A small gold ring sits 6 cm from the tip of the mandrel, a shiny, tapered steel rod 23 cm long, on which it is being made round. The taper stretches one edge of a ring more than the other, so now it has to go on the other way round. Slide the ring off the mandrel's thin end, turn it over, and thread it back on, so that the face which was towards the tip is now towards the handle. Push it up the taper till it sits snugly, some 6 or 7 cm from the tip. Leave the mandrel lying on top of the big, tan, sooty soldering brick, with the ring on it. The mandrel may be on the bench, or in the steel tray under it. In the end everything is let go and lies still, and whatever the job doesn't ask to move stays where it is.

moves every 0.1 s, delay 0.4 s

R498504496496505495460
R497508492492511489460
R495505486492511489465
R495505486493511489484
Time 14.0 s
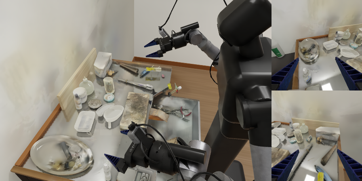C542 R513651501404528496495497600104e633662495 L478651346415526545547500588103e594658295

R495506486492511488494
R494506486492511488500
R494506487492511488500
R495507488492512488500
R495507489492512488500e462477511
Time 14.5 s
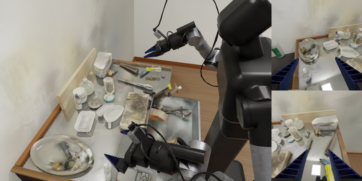C542 R512656497412547509516511598056e620661498 L478651346415526545547500588103e594658295

R495508488491511488500e465473511
R496508491492511487500
R495508489492512487500
R495508490493512488500
R497509491493512488500
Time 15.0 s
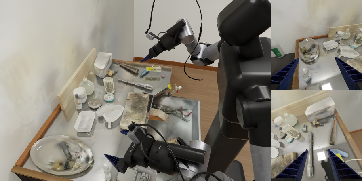C542 R510660491428567518541520589056e598654502 L478651346415526545547500588103e594658295

R497509491492512487500e477464504
R496508492492512487500e477468500
R495508491492513487500
R496508490491513488500
R497509489491512488500
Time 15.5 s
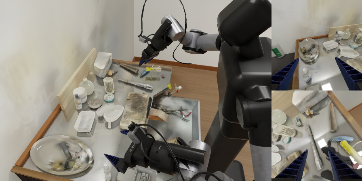C542 R508666485453586519567521571056e583635506 L478651346415526545547500588103e594658295

R497509491491512487500e480481488
R496508491492512488500e482483488
R496505493494511490500
R497505493495508492500
R499503496497504496500
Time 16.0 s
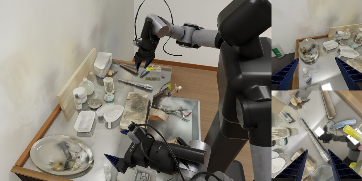C542 R507671479478597512585513551056e572625502 L478651346415526545547500588103e594658295

R500503496497504496500e497486500
R499503495496505495500e495483498
R497503499497507494500
R498504496496507494500
R499503496497504496500
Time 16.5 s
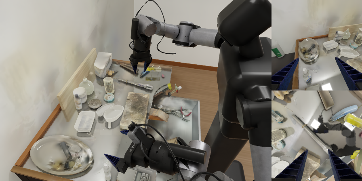C542 R506673476491599506592506540056e566621497 L478651346415526545547500588103e594658295

R500501499498523499500e502490504
R500500499499544500500e507490510
R500499503501549500500
R500500499500548500500
R500500500500548500500
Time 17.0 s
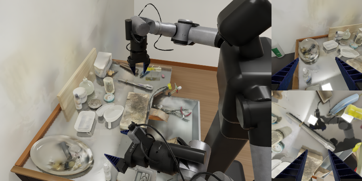C542 R505675473500600499598500517056e564617495 L478651346415526545547500588103e594658295

R500500500500549500500
R500500500500549500500e505492507
R500500501500549500500e505489506
R500500502501548500500
R500500499501548500500
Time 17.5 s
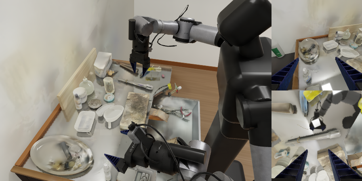C542 R505674474500600500577500437056e566616498 L478651346415526545547500588103e594658295

R500500500501549500500
R501500499500548500500
R500500499500527500500e500494500
R500500499500505500500e501493501
hold
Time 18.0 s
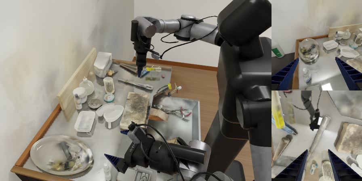C542 R505674474500600500484500401056e567613500 L478651346415526545547500588103e594658295

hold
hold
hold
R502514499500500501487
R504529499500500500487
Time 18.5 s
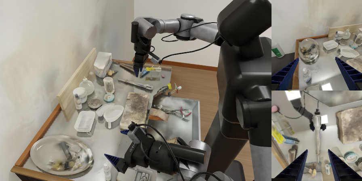C542 R505675474501600500461500408056e567613500 L478651346415526545547500588103e594658295

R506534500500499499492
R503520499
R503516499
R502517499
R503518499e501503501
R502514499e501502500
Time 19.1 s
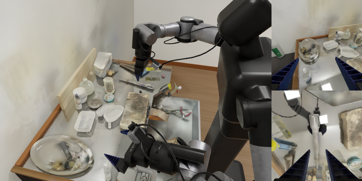C542 R506685474500600500462500408043e569617501 L478651346415526545547500588103e594658295

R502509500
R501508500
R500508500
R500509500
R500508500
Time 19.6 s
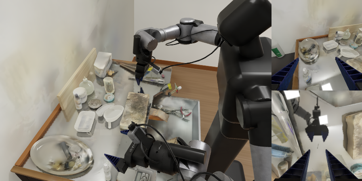C542 R507691473500600500462500407043e569619501 L478651346415526545547500588103e594658295

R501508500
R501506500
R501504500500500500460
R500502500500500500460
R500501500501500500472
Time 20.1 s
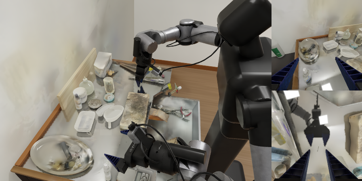C542 R507695473500600500462500408043e570620501 L478651346415526545547500588103e594658295

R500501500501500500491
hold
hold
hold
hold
